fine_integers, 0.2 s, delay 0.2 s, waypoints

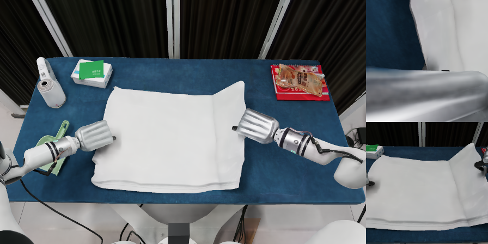R 396 -211 105, 15 8 -99, 31 94 12, 9, tips -18 98 106, -36 111 135, -42 82 97, -58 80 90, -63 82 58. L 397 279 11, 24 9 -97, 33 -94 0, 8, tips 5 96 112, 22 106 139, 29 82 92, 42 78 76, 60 72 74. Camera 21 -2 842, 48 -1 -88, 1 -100 1
39607,-21091,10451,4807,29626,1527,870,-1836,9794,10616,-3646,11126,13494,-4158,8169,9706,-5841,8025,8952,-6285,8177,5768,39685,27888,1067,-30246,-5194,-3944,836,506,9578,11162,2223,10621,13916,2890,8156,9211,4159,7755,7597,5999,7194,7425

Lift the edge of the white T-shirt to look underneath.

40225,-24061,4800,5318,29841,1713,0,-1842,9791,10630,-3646,11129,13495,-4158,8169,9706,-5841,8025,8952,-6285,8177,5768,39815,27940,1065,-30226,-5261,-3974,0,550,9524,11338,2224,10631,13921,2890,8156,9211,4159,7755,7597,5998,7194,7423
